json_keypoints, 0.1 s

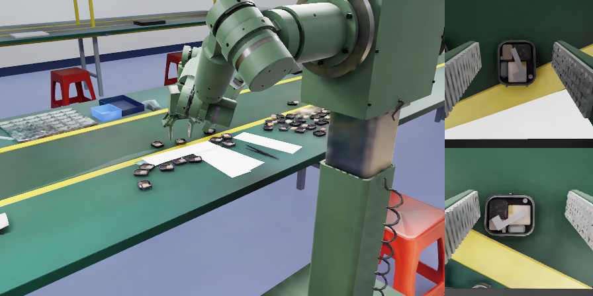R 664 -39 21, 47 22 -85, 43 -90 0, 72. L 641 116 32, 39 -17 -91, -39 -92 0, 62. Camera -527 918 584, 70 -60 -39, -65 -76 0
{"right": {"points": [607.3, -65.7, 123.4, 643.9, 2.7, 20.9, 683.7, -80.4, 21.2]}, "left": {"points": [594.4, 135.8, 140.9, 625.1, 78.2, 32.3, 656.8, 153.5, 32.0]}}

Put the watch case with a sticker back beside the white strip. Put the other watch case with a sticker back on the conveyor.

{"right": {"points": [607.4, -65.6, 120.7, 643.7, 3.1, 18.1, 684.0, -80.9, 18.4]}, "left": {"points": [593.7, 136.2, 135.1, 624.6, 78.8, 26.5, 655.9, 153.6, 26.1]}}
